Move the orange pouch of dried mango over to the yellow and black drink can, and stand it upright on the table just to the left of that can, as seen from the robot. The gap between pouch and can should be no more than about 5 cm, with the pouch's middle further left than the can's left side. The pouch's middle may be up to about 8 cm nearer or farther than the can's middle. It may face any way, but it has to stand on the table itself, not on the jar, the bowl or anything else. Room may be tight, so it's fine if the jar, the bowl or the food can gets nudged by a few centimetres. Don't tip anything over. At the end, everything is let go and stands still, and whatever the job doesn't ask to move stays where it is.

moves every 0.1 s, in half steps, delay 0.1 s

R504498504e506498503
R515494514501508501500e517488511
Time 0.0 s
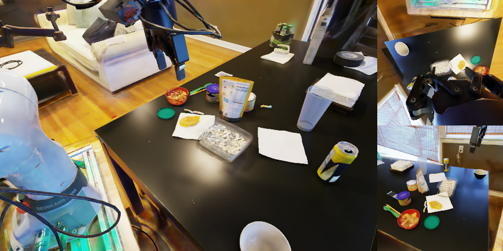C541 R486556363513599499443508582089e379477295

R531488532503516500500e539476523
R552480555504526501500e569464541
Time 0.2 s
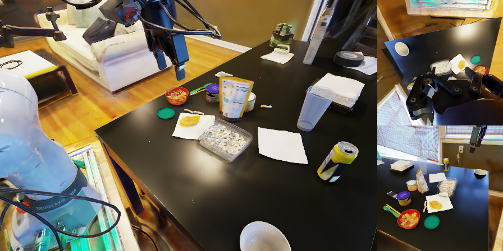C541 R486556363513599499444508583089e380477296

R577476581506536503500e599452561
R596480605507544504500e631444580
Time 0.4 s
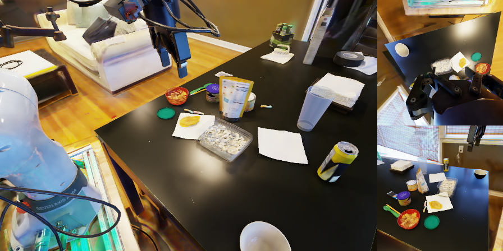C541 R489555365513599499450507586089e382475297

R615490626507552507500e657446596
R628506644509556508500e677454613
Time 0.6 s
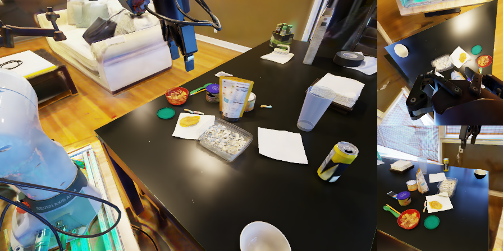C541 R495553371513599500460505591089e389472301

R639522656509562511500e691468624
R643540663509564511500e699488633
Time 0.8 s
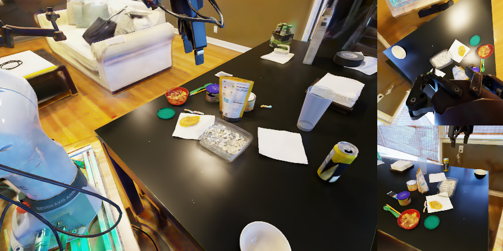C541 R500552377512599501469503595089e397469306

R645558667509566511500e699510636
R640574666509566511500e693532636
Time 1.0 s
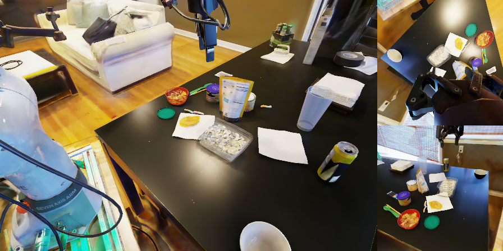C541 R512555390510599501489500599089e412467316

R633586662509566511500e682550631
R623594652509564511500e667566623
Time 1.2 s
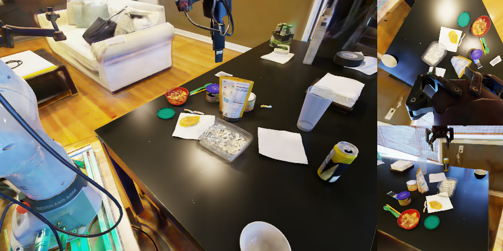C541 R521561400508600501505498600089e425468325

R610598640509560511500e650576612
R595594623507554510500e628580597
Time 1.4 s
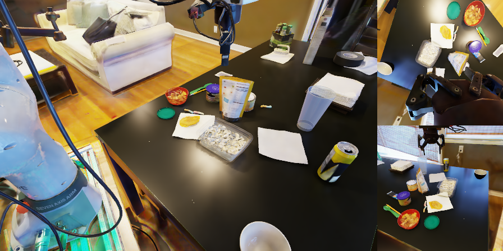C541 R529568409506600502521497598089e436472333

R578584607507546507500e604576582
R562566589506538506500e580566564
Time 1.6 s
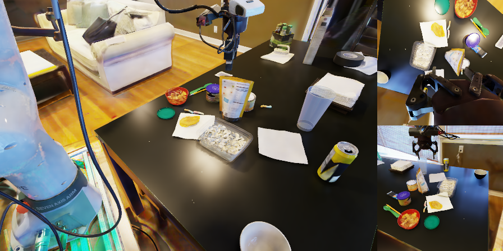C541 R535576417504600502534497594089e445477340

R544540567507526504500e554550545
R528516546506516503500e532530527
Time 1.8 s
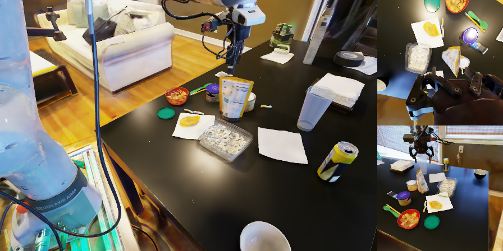C541 R539582422502600502542497591089e450482344

R518500531506510500500
R510490521506506500500
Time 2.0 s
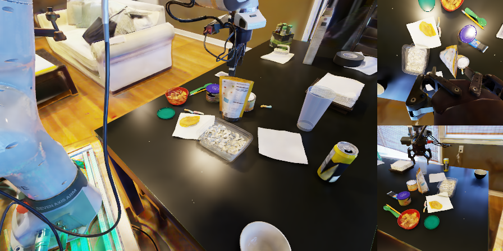C541 R540584424502600502544497590089e453484346

R505490518504506501500
R503492517504504501500
